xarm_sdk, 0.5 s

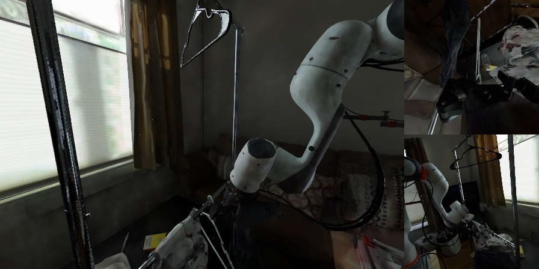R 495 62 393, 38 -20 -90, 48 88 1, 89. Camera 260 510 802, 60 -78 -18, -80 -60 -1
arm.set_servo_cartesian([494.6, 62.2, 393.4, 179.6, 25.8, 151.2])
arm.set_gripper_position(850)

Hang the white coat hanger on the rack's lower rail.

arm.set_servo_cartesian([473.2, 61.0, 410.5, 180.0, 24.1, 152.8])
arm.set_gripper_position(847)
